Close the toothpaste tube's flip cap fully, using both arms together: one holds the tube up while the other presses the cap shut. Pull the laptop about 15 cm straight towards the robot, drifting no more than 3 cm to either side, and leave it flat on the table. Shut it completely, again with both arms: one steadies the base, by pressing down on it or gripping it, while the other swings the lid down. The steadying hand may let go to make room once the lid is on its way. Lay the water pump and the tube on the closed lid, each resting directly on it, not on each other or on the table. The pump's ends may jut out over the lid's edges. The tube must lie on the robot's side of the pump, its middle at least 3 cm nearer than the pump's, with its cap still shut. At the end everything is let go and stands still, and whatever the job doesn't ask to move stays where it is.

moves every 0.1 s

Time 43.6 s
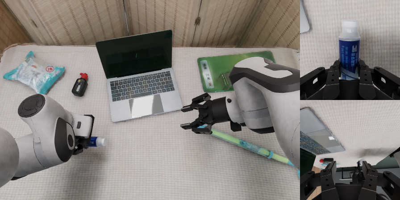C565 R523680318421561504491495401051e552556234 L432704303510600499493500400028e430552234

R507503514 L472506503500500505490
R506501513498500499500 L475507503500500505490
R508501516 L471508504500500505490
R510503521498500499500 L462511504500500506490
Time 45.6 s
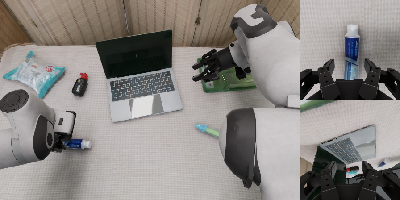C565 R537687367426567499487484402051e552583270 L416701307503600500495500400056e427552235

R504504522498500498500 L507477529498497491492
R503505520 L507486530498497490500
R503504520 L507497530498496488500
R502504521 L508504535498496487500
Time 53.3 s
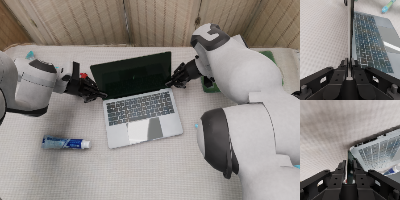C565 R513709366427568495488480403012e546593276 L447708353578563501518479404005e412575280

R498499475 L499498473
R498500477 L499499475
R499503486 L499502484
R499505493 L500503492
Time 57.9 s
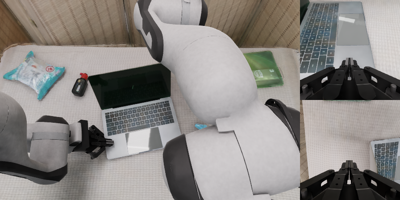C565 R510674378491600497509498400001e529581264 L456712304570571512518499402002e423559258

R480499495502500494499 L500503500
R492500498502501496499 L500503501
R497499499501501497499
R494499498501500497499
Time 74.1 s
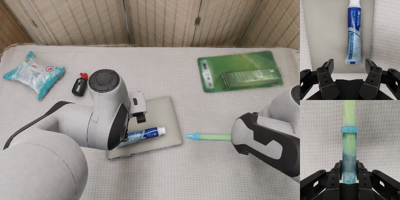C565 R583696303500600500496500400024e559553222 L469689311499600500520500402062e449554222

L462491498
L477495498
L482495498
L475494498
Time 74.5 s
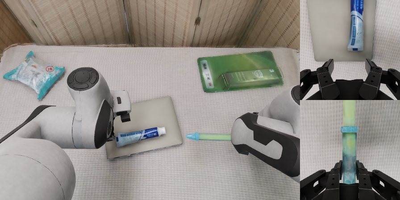C565 R583696303500600500496500400024e559553222 L458686311499600500520500402062e449554217

L461491498
L476495498
L481495498
L475494498
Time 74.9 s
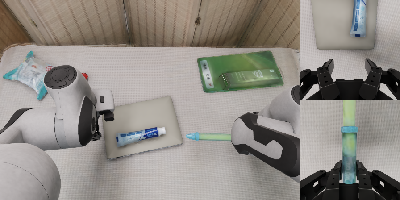C565 R583696303500600500496500400024e559553222 L447684311500600500520501402062e449554214

L464492498
L476494498
L485496499
L485496499
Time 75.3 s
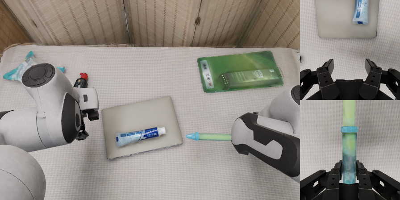C565 R583696303500600500496500400024e559553222 L437681311500600500520501402062e449555212

L481495499
L485497498
L491497498
L492498498
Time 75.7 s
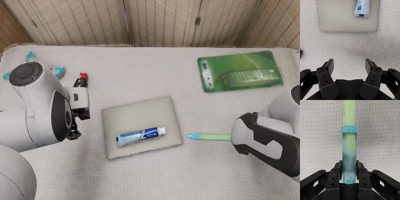C565 R583696303500600500496500400024e559553222 L432680311500600500520500402062e449555212

L491498499
L491498499
L492498499
L492498498
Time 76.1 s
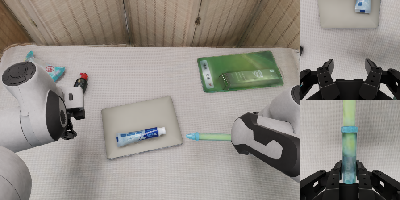C565 R583696303500600500496500400024e559553222 L429680311500600500520500402062e449555212

L495498499
L498499499
hold
hold
R486501504
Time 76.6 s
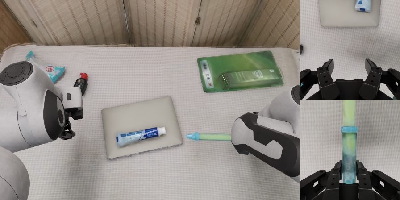C565 R583696303501600500496500400024e559553222 L428679311500600500520500402062e449555212

R471501509500498500490
R461501512
R474501509500499501490
R480501508500498501490
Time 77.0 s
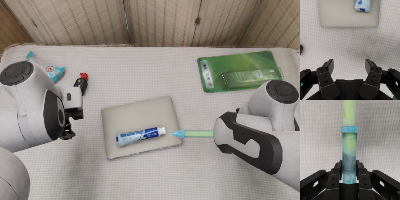C565 R571696307500600500499500400024e556553224 L428679311500600500520500402062e449555212

R475501509
R462501512500498500490
R472501509
R478501508500498500490
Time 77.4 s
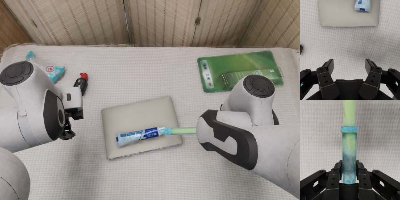C565 R559696311501600500502500400024e552554227 L428679311500600500520500402062e449555212

R476500509
R464501512500497501490
R473502509
R478501508500499500490
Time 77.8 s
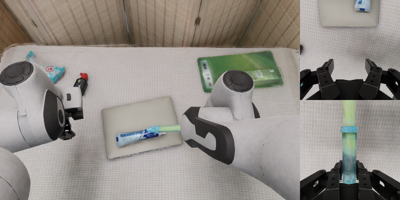C565 R547697315500600500505500400024e548555230 L428679311500600500520500402062e449555212

R475500509500498500490
R463500511
R473502508
R478501508500498500490
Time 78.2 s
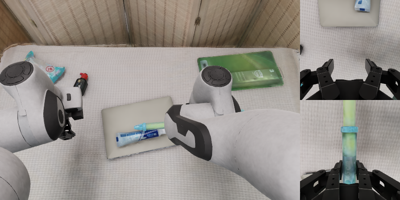C565 R536697319501600500508500400024e543556233 L428679311500600500520500402062e449555212

R475499509
R463500512500497501490
R473502509
R479502509
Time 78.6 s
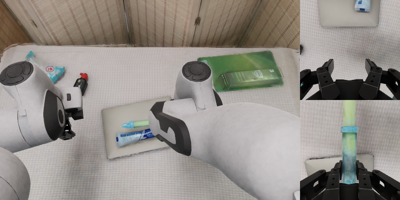C565 R524698323500600500511500401024e539558236 L428679311500600500520500402062e449555212

R476500509500498500490
R463499511
R472501508
R478501509499499500490
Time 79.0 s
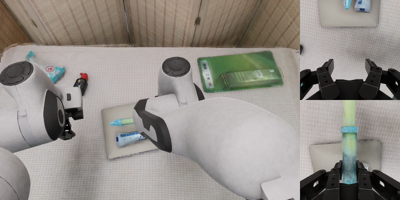C565 R513698326501600500513500401024e534561239 L428679311500600500520500402062e449555212

R476500510500498500490
R464500512500497501490
R473501508
R478501508499498500490
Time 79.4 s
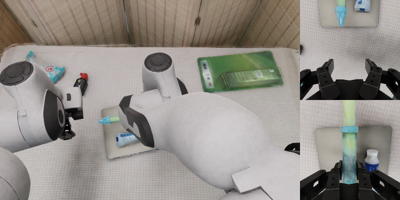C565 R501699330500600500517500401024e529564243 L428679311500600500520500402062e449555212

R475499511
R464500512500497500490
R475502508
R485513506
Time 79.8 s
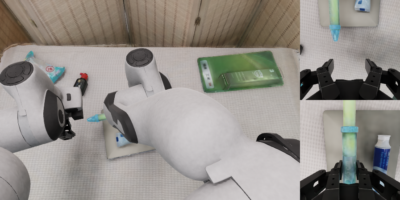C565 R490700334500600500520500402024e524567246 L428679311500600500520500402062e449555212

R487523506500499500490
R486520506
R492519503
R502516502
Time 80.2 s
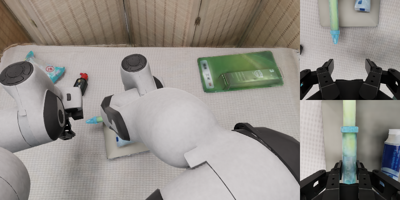C565 R487708335501600500520500402024e520572250 L428679311500600500520500402062e449555212

R502517501
R499515501
R497503501
R499496501
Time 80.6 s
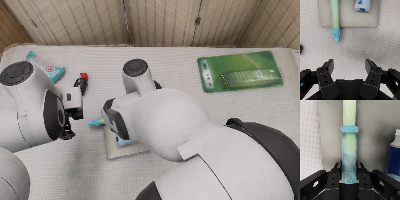C565 R487713335501600500521500402024e519575253 L428679311500600500520500402062e449555212

R500498500500500500531
R501499500500500500531
R500499500500500500531
R500499500500500500521
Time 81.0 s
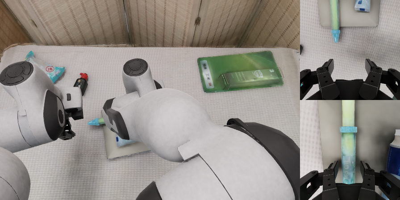C565 R487713335501600500520500402048e519574253 L428679311500600500520500402062e449555212

R500499500500500500512
hold
hold
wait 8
R500477500
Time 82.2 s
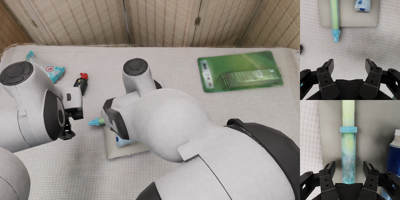C565 R487712335500600500520500402055e520573251 L428679311500600500520500402062e449555212

R501454500
R508439500
R515445501
R525458504
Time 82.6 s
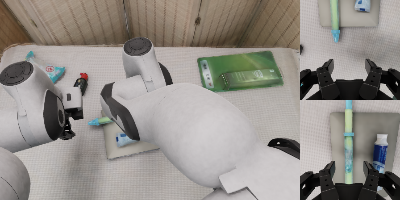C565 R490689336500600500520500402055e528564243 L428679311500600500520500402062e449555212

R529460506
R520476504
R507493501
R496508499
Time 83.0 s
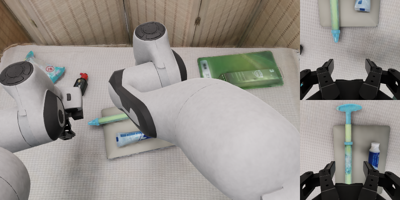C565 R497681337500600499521499402055e533561239 L428679311500600500520500402062e449555212

R498505501
R501498502
R502498502
hold
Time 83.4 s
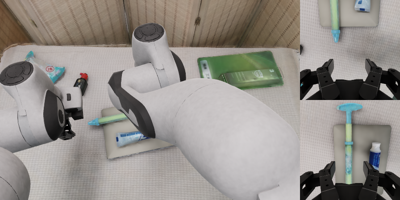C565 R497681337500600500521500402055e532561239 L428679311500600500520500402062e449555212

hold
hold
hold
hold
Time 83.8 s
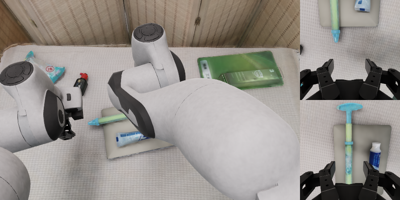C565 R497681337500600500520500402055e532561239 L428679311500600500520500402062e449555212

hold
hold
hold
hold
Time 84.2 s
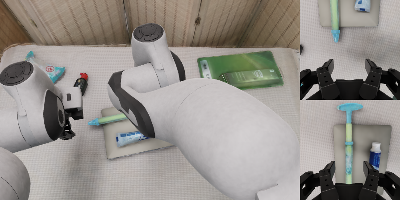C565 R497681338501600500520500402055e532561239 L428679311500600500520500402062e449555212

hold
hold
hold
hold
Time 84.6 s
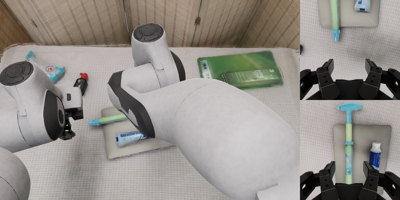C565 R497681338501600500520500402055e532561239 L428679311500600500520500402062e449555212

done
